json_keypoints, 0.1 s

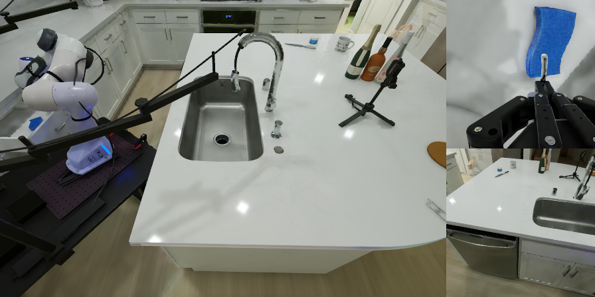R -3 724 -120, -34 23 -91, -89 24 39, 5. Camera -209 -915 705, 55 37 -75, 56 -83 0
{"arm": {"points": [38.1, 696.6, -10.8, 8.4, 721.4, -125.1, -14.0, 727.4, -115.2]}}

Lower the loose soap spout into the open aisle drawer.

{"arm": {"points": [21.9, 728.7, -51.8, 8.0, 758.7, -167.6, -11.0, 762.3, -162.7]}}
